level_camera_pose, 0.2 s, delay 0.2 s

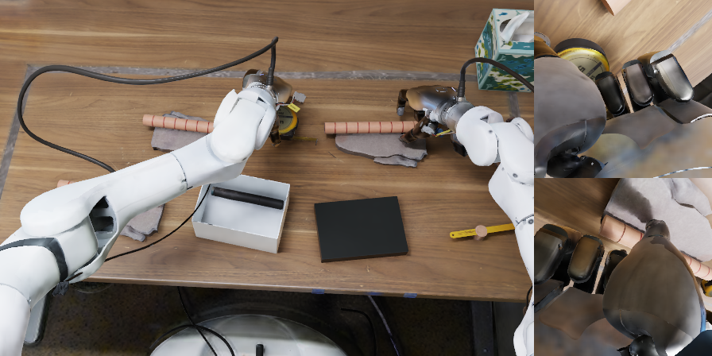R 274 1078 652, -21 98 2, -6 0 -100, 46, tips -24 -139 242, -23 -196 243, -3 -143 149, 20 -139 146, 38 -145 136. L 9 1085 668, -7 100 1, 5 0 100, 95, tips -32 111 242, -35 223 241, -4 148 150, 15 150 144, 34 154 132. Camera 1114, 0 90 44, 100 0 0
R569770413479598502494500400046t500500500i500500500m500500500r500500500l500500500 L502771417493600501505500600095t500500500i500500500m500500500r500500500l500500500

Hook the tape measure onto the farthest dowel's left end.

R569770413479598502494500400048 L502772417493600501505500600095
